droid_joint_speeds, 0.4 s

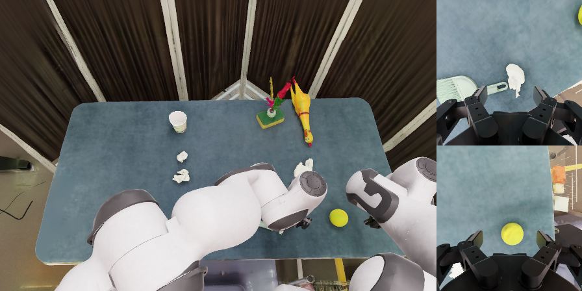R joints -22 -10 -19 -154 -6 145 19, 311 -513 150, 0 -1 -100, -98 17 0, 85. L joints -49 22 -11 -120 6 142 -73, 296 -251 103, 0 0 -100, -58 -81 0, 72. Camera 58 -17 1074, 47 -1 -88, -1 -100 0

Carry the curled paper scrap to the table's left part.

[0.00, 0.00, 0.00, 0.00, 0.00, 0.00, 0.00, 0.00, -0.05, 0.03, -0.01, 0.05, 0.01, -0.01, -0.06, 0.15]
